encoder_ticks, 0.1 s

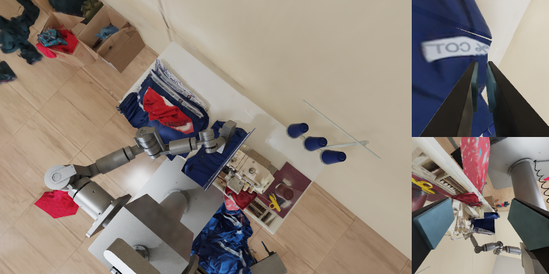R joints 50 -27 97 111 108 -44 -81, 192 -456 130, 30 67 -67, -92 40 -1, 70. L joints 8 114 145 21 -31 -65 32, 592 16 123, 59 -8 -80, 79 28 55, 9. Camera 369 26 1308, 9 7 -99, 63 -78 0
2618,1745,3151,3314,3275,1544,1132,70,2134,3340,3693,2284,1695,1303,2410,9

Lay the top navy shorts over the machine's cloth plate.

2618,1745,3151,3314,3275,1544,1132,70,2134,3344,3695,2276,1696,1307,2412,0
